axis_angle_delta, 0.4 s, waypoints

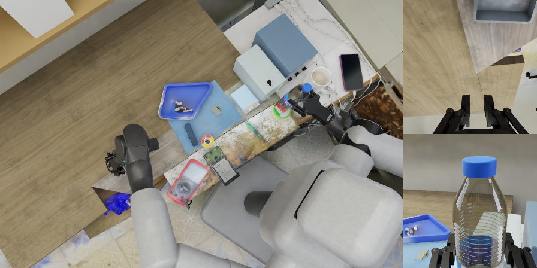R 179 -346 177, 99 -7 8, -7 -100 -2, 52. L 585 212 109, 26 43 -87, -86 51 0, 17. Camera 288 112 1173, 9 -16 -98, -84 -54 1

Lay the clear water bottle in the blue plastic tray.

right position: 2.2 6.3 -0.3; rotation: 0.05 -0.08 1.00 14.1; gripper: 1.2
left position: 0.0 0.0 0.0; gripper: 1.7
